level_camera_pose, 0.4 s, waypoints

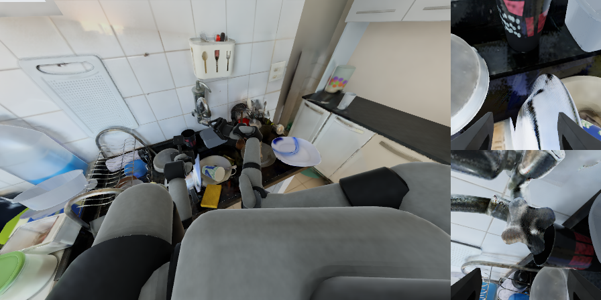R -83 397 567, -79 14 60, 33 92 21, 61. L -219 482 440, -13 57 81, 99 -1 16, 45. Base. Camera 609, -3 72 70, 100 4 0
R479599392421514560533592521061 L445621360487557581599499516045 B500500500

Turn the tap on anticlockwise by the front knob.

R476600397421514560531593520062 L445621360488557581599499516046
